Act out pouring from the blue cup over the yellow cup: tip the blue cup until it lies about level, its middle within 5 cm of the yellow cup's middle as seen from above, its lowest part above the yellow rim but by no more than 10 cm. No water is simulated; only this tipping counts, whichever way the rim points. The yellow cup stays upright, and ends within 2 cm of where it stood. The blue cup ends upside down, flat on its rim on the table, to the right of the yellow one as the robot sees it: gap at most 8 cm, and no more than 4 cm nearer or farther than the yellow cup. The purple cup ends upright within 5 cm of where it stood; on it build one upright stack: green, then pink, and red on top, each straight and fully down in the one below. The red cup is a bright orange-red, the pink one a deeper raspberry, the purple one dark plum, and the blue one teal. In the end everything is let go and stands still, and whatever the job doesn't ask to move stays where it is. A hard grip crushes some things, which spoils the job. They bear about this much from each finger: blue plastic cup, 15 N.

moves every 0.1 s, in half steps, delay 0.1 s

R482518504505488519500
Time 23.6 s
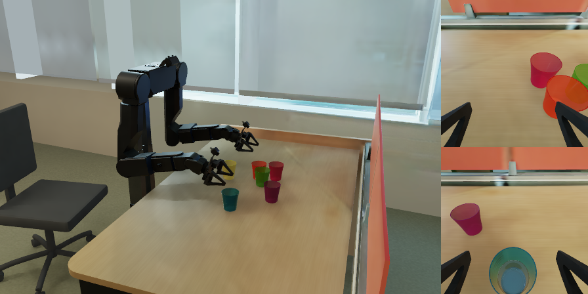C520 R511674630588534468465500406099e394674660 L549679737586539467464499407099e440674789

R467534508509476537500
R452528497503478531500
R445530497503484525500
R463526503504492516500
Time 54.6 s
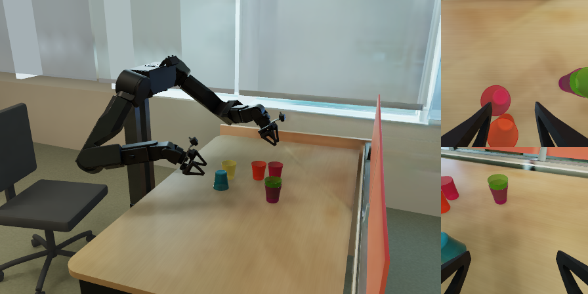C520 R486666638588547495494500400099e369648621 L571657695554582480466499406058e517635772

L511566547501482497528
L506600562503478501522
L503612565504478505527
L507600559503482503517
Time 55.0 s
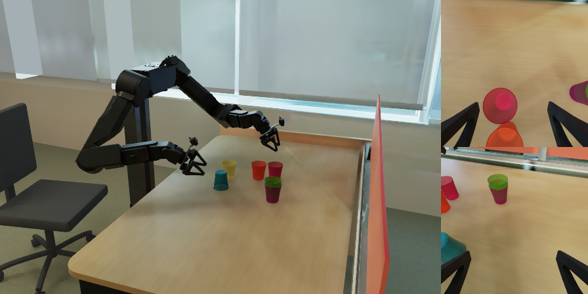C520 R486666638588547495494500400099e369648621 L572671701558580485476499403089e513639773

L510578543503488501512
L505572530503492503500
L499548515
L495526508
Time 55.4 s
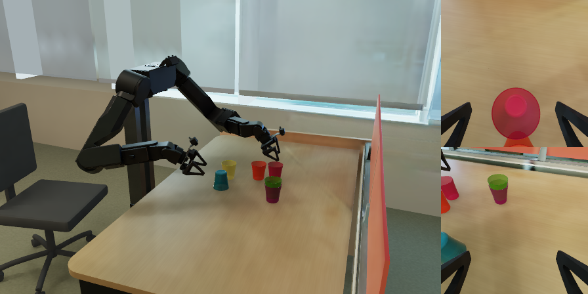C520 R486666638588547495494500400099e369648621 L575682708559580490482501402099e509644775

L493510498
L494506496
L494506496
L494506496
L494508496
L492508496
L494506496
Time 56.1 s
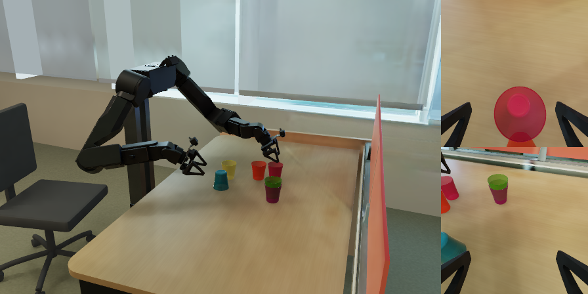C520 R486666638588547495494500400099e369648621 L574683708559580490482501402099e508645775

hold
hold
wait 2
L492520496499500503500
L485538493500502504500
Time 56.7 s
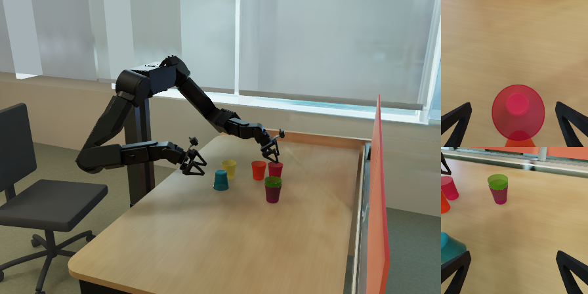C520 R486666638588547495494500400099e369648621 L574684707559580490482500402099e508646775

L485552495
L496552500
L503540503501498502495
L502532506501498502495
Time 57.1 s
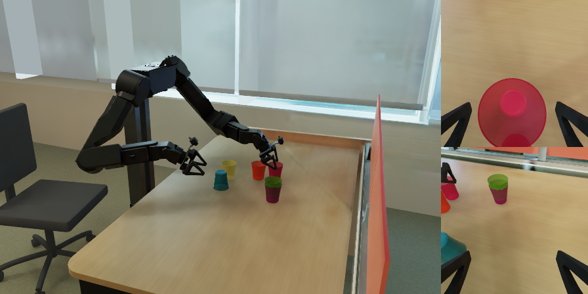C520 R486666638588547495494500400099e369648621 L573692706557581489481500402098e505648773

L499518503500498500490
L497508503500498500490
L498502501500500500490
L501500502500500500490
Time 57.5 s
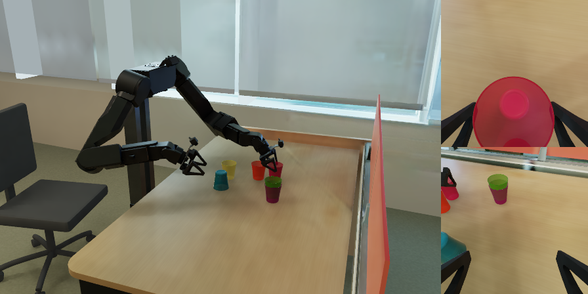C520 R486666638588547495494500400099e369648621 L572695706557581489481500402080e505649773

L500500500500500500490
L501500502500500500491
L500500500500500500494
L501500502500500500495
